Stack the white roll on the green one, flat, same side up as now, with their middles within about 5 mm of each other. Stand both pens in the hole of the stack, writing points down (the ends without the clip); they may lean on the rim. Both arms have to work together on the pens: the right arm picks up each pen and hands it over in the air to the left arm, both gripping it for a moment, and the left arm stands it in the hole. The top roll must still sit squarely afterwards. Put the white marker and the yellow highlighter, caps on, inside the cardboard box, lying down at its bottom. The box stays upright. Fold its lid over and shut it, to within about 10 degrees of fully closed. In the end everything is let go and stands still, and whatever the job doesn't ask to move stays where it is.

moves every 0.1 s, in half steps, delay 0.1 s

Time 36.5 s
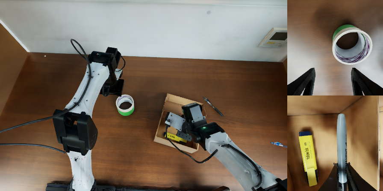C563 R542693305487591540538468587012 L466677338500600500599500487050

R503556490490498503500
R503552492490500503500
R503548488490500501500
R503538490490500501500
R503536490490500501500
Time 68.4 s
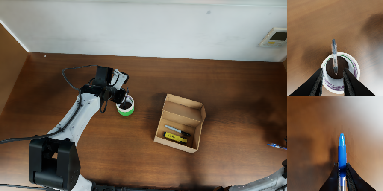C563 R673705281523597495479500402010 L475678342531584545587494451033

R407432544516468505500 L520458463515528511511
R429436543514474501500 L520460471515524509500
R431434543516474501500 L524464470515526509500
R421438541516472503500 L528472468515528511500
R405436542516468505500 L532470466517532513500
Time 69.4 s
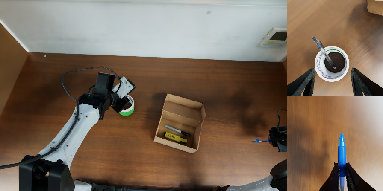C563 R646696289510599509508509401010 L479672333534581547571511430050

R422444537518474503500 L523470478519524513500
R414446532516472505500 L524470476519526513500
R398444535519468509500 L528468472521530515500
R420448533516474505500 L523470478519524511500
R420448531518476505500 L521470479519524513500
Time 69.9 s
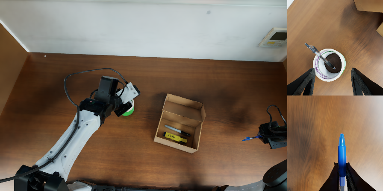C563 R632691294503599515522514404010 L483670329536580549558522422050

R410448530517474507500 L522472476519524513500
R396446531517470511500 L526470472521528515500
R418450528517476507500 L523472478517524511500
R418452526517476507500 L521472479519524511500
R409452524517474509500 L522474474519526513500
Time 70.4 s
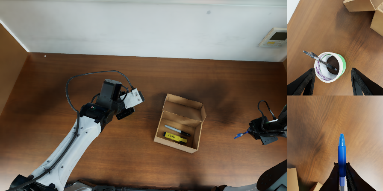C563 R619687298495598519534520408011 L486667325537578550545532417050

R396446527517470511500 L526470470521530515500
R415450524517478509500 L522472476517524511500
R415452522517478509500 L520474477517522511500
R409452520515476511500 L522476472517524513500
R393448523515472513500 L526474468519528515500
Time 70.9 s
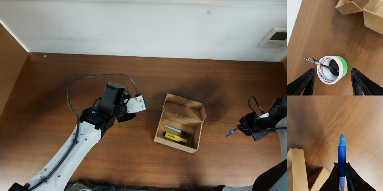C563 R606683302486597521545526415011 L490665321539576551530542414050

R415452520515478509500 L520474475517522511500
R417448520517480509500 L518476475517524511500
R411444520517480511500 L518478471517526513500
R397438525517476513500 L524476466519528515500
R417442522517482511500 L518478473515522511500
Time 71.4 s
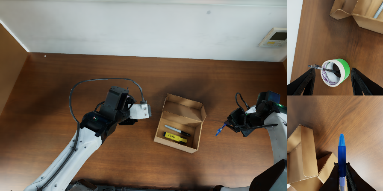C563 R590681305476595520556530423011 L493662317542574552514551415050

R420438525519484511500 L518478473515522511500
R414432528519482513500 L518480471515524513500
R400426531519478515500 L522478464517530515500
R420432525517484513500 L516480471515524513500
R419436521515486513500 L516482471515524513500
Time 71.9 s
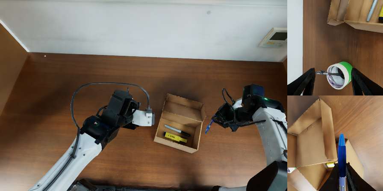C563 R576677309467593518563536431011 L497659313545573552498559419050

R413438522515484515500 L518482467515524513500
R399438525513480517500 L522480462517528515500
R419446517511484515500 L516482469513522511500
R417450518509484515500 L514482471515522513500
R411450516507482516500 L516482469515524513500
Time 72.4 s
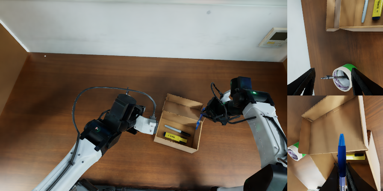C563 R563671313460590518568542440011 L501657309547572551483565426050

R395446519509478517500 L520478465517528515500
R417450514509484517500 L514480471515522511500
R417452512507484518500 L516478473515522511500
R411452514507482520500 L518476471517524511500
R395450515507476520500 L520474467519528513500
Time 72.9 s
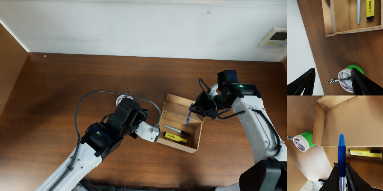C563 R549667317453587514571547448011 L504656304549572550468568434050

R414452508505480518500 L514474473517522511500
R414458508505480520500 L516472473517524511500
R408462510507476522500 L520472471519526513500
R395464511508472524500 L526466468521528513500
R398486507508466526500 L534470476523530512500
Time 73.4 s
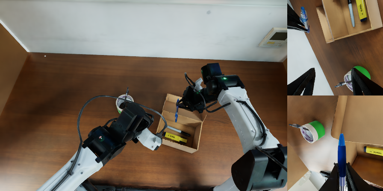C563 R535666321445583507574553458011 L507655299550572547452569446050

R408502504510462527500 L541476485523530510500
R424506503512466525500 L540478493523526509500
R431480489511474521500 L543492507516518505500
R434454474513480519500 L539502515512512503500
R438442468511484517500 L533508518508508501500
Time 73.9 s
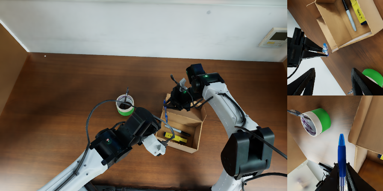C563 R523672322437577497574559469011 L514656297553571546440570460050

R452446471511488515500 L525502508506506502500
R466448476511492511500 L520502505
R475450480509494511500 L520502505
R477450480509494509500 L520504505
R475450480509494509500 L518506503
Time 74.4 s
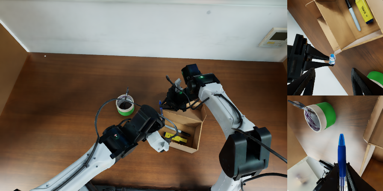C563 R519672321435576495574561473011 L517659301553571547439570463050

R477450480509494509500 L518506501
R481454483509496509500 L518506501
R489466489507498508500 L518510499
R495486492 L514508497
R498502496 L512504493500502500495
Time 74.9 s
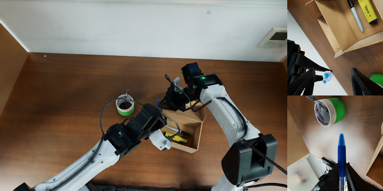C563 R516665319432573497572566478011 L519661303554570547440571464050

R498506498 L510500493500502500495
L507500491500502500493
L507500491500502500493
L507500491500502500493
L506500494500502500493
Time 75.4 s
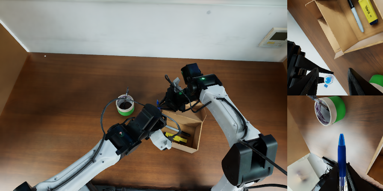C563 R516665318432573497571566477011 L520661302554570547439571464039

L504500498500500500493
L502500498500500500493
L500500500500500500493
L500500500500500500493
L500500500500500500493
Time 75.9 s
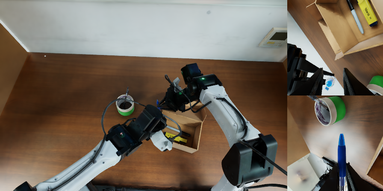C563 R516665318432573497571566477011 L521661302554570546439571465026

L500500500500498500493
L500500500500498500493
L500500500500500500493
L498502500498500500493
L498502500498500500494
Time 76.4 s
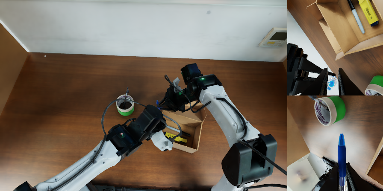C563 R516665318432573497572566477011 L521661302555569547439571465013

L498502500498498500495
L498502500498498502495
L498502500498498502495
L498502500498500500507
hold
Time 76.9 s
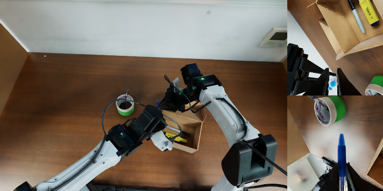C563 R515665318432573497572566477011 L521661302555569547439571465011

hold
hold
hold
R502498502500500500525
R502498502500500500525
R500500502500500500512 L504494502
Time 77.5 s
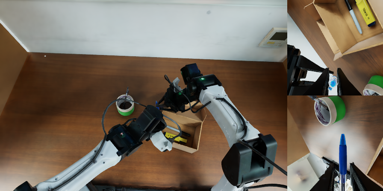C563 R515665318432573497572566477028 L520662301553571546438570464011

L504488502
L504488502
L504488502
R514484501 L504490502
R528470502 L504490500
R537464508 L497492508496494496500
R539466513508502503500 L489492515490486495500
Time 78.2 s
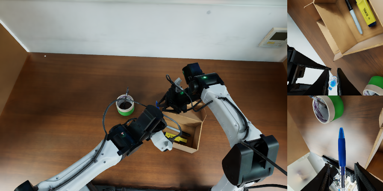C563 R518663317432573495572565475034 L521662302554571546439570464011

R537472508506502506539 L482490527481476491500
R538472503506502506539 L475488542475466488500
R538468503508502505517 L475488550473462484500
R540468501509502507500 L475492548469460484500
R544470499509506509500 L475492546469460484500
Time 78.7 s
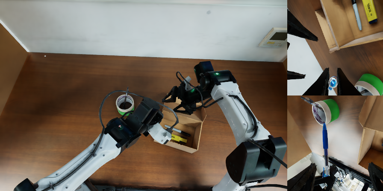C563 R527661318431573496570565471073 L516661307549574546449567446011

R548474497511508511500 L475492546469460482500
R549482491509508511500 L475492546469458482500
R547492485503508512500 L475492546469458482500
R547500485501508512500 L475492548469458482500
R547502483501508512500 L475492548469460482500
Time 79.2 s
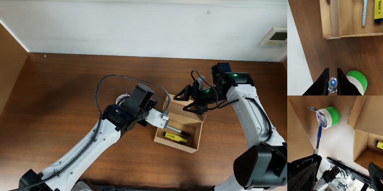C563 R537658318428569504564570468073 L510661316543579543472557423011

R547498481501508512500 L475492546469460482500
R547496483501508512500 L475492546469460482500
R547496483503508512500 L475492546469458482500
R547498483503508512500 L475492546469458482500
R545500483503508512500 L475494546469458482500
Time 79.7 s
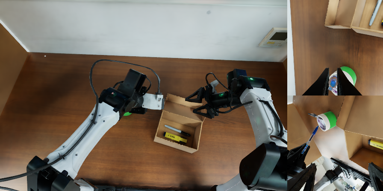C563 R549659317424564509557573462073 L504660325539584538499542409011

R545500485503508512500 L475494546469460482500
R545500485503510512500 L475496546469460482500
R545504485503510512500 L475494546469458482500
R543508485501510512500 L475496546469458482500
R541512487501510514500 L475496546469458482500
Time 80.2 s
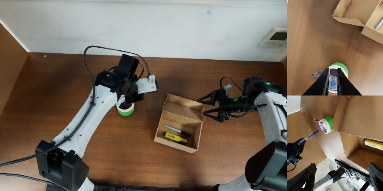C563 R560659315422560517549576457073 L498659333538587531526522406011

R540518491501510514500 L473500544469458482500
R538524491499512516500 L473506544469458482500
R536530494497512516500 L470528538471462484500
R536536494495512516500 L468550534471464484500
R540554499493518522500 L473570516479474489500
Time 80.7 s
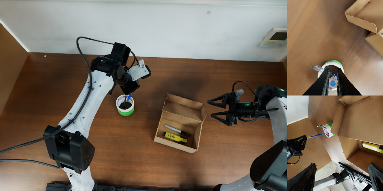C563 R569660314420555525540580455073 L492661341538589524551501414011

R544570503494524526500 L482580503487484493500
R538568503494524524500 L487576487488492497500
R522572507494524524500 L487566479490496499500
R511576511494524526500 L485556487
R505582510490526531500 L483554485
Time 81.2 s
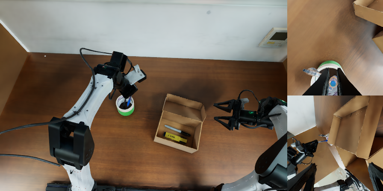C563 R578672316420547537526583451073 L489676343539589522558494419011

R500560502486520527500 L485530487
R492548501484516525500 L487512491
R490544505489514521500 L492504495
R488548503487514521500 L492504495
R484546497486512523500 L492502495
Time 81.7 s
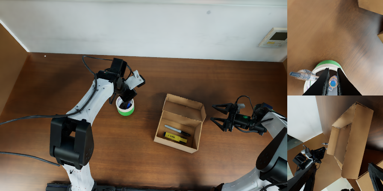C563 R579682319421540546514585450073 L488683341539590521558493419011

R484540495485510521500 L492502495
R484536495487508519500 L492502495
R484534495487506517500 L492502495
R483532493487506517500 L492500495
R482534493489504515500 L492500495
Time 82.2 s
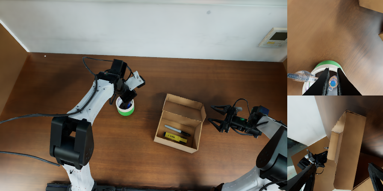C563 R579687320422537551506585448073 L488685341539590521558493419011

R480534493489504515500 L492500495
R479528491489502515500 L492500497
R481522489489500513500 L492498497
R483520489491500511500 L492498497
R483518491493498509500 L492498495
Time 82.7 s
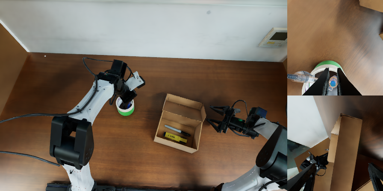C563 R579689320423536553502584446073 L488685341539590521558494419011

R483518489493498509500 L492498497
R483518491495498508500 L492496497
R487514491494498506500 L496494498
R494508494 L498494498
L500494500
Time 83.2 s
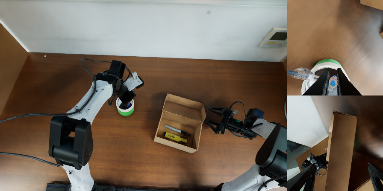C563 R577692319421535551500583444073 L487685341539590520559492420011

hold
hold
hold
L500500500500500500517
L500500500500500500517
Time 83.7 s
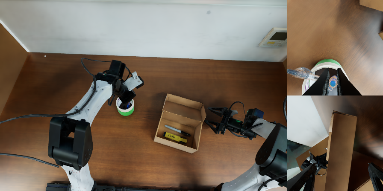C563 R577692319421534551499583444073 L487685341539590521559493420014

L500500500500500500510
hold
hold
hold
R488504507 L494488496
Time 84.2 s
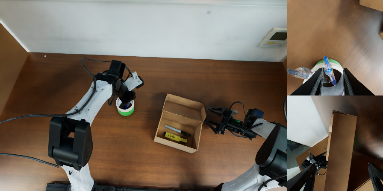C563 R577692319421534551500583444073 L487685341539590521559493420027

R479506511 L490476495
R473506514 L481456489
R475502512494502504500 L477444490
R481500513494502504500 L478426495504502500523
R483498511494502502500 L482418503508502497523
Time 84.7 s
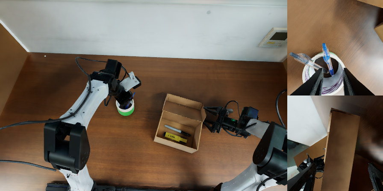C563 R572694321420534550501584445073 L484680337539590518560490420033

R489496509 L488428507508502497511
R489498509 L495436508508502497500
R491498511 L496448506
R489498511 L498452506
R491498509 L499456508
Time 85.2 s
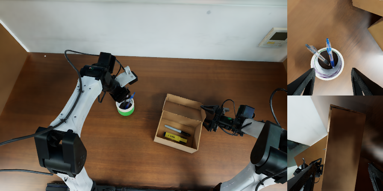C563 R569694323419533549500583445073 L481670336539590519559491420050

R495498508 L499460508
R499496508 L499464508
R499496508 L498464506
R499498508 L499464508
R497498510 L500466506
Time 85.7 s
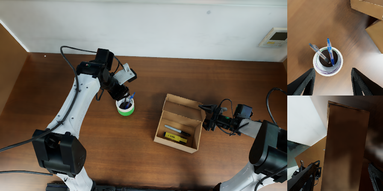C563 R567695324419533549499582443073 L480665336540590519559491420050

R499496508 L501472508
R502496506 L500478506
R504496504 L500482506
R506496506 L500486506
R506496506 L502484506
